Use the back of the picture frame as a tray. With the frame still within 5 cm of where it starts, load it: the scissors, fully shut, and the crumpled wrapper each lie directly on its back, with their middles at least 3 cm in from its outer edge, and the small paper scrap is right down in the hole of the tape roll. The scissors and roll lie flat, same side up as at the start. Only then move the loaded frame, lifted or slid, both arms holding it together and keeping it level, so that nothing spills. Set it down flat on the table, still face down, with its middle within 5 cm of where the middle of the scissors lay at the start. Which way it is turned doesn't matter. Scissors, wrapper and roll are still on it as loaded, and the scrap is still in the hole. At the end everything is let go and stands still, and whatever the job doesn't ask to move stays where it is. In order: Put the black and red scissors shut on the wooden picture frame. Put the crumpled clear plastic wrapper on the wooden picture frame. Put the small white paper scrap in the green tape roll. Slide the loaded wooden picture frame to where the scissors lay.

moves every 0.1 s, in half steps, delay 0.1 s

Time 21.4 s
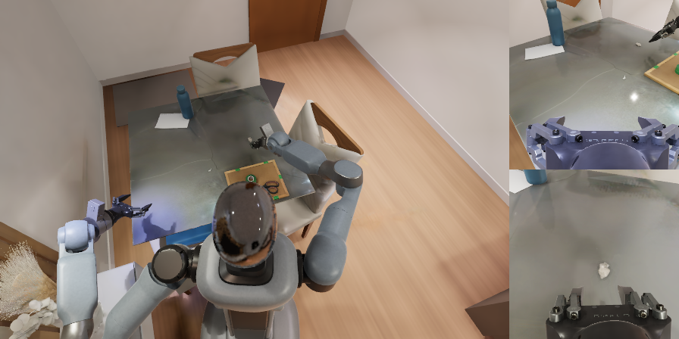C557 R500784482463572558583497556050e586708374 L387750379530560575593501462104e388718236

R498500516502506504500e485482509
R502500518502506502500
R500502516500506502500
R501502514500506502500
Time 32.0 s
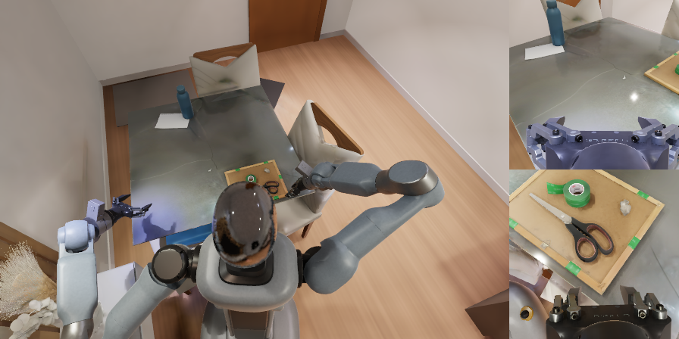C557 R542785406464590524556500583056e614657340 L387750379530560575593501462104e388718237

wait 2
L504500504e496500504
L512500517500504498500e484498514
L527502535501508494500e469496529
L537504550501510490500e455494546
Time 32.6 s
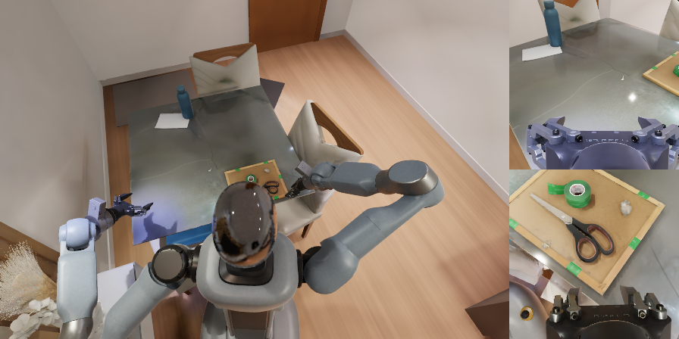C557 R542785406464590524556500583056e614657340 L391750383534558574591499459104e383717242

L548506563501514490500e445492561
L559508572499516490500e436488576
L570512578495516487500e432482592
L580518581493518487500e433474606
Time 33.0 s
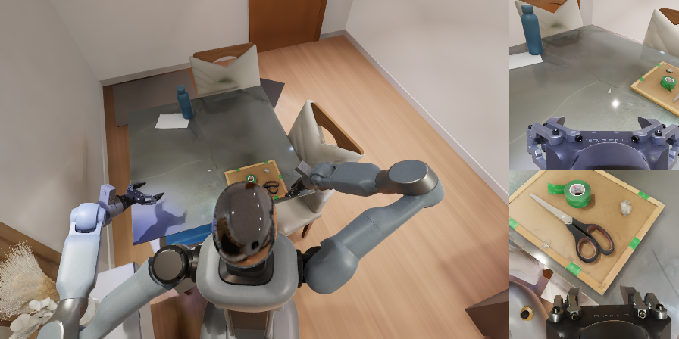C557 R542785406464590524556500583056e614657340 L402751396546556569586491450104e373715256

L586524581491518491500e436468618
L586532577488518495500e442460629
L589538574484516496500e454452638
L586546567482514500500e465446643
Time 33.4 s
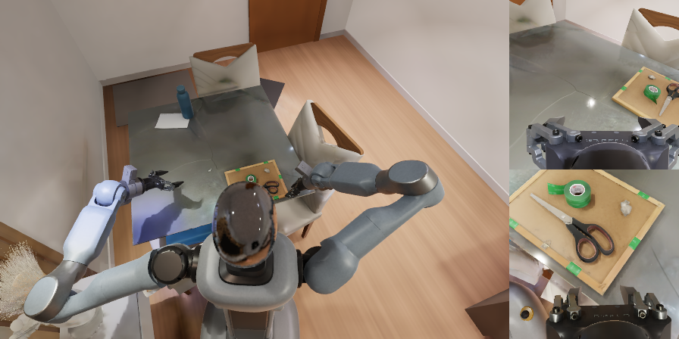C557 R542785406464590524556500583056e614657340 L424758414558560555577481440104e361705285

L580554561481512506500e481440645
L571560556481510512500e495434644
L559566548480508516500e509430642
L546564543482506520500e524426633
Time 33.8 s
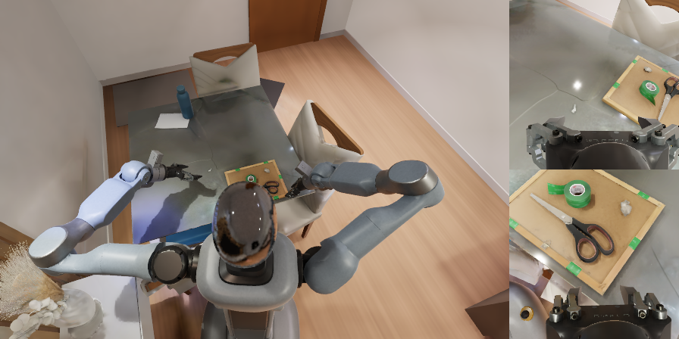C557 R542785406464590524556500583056e614657340 L438769424557570543574478437104e360693310

L526556543485504525500e536422622
L514552542489502525500e545426611
L502548538491500527500e552432598
L492540537493498527500e556438584
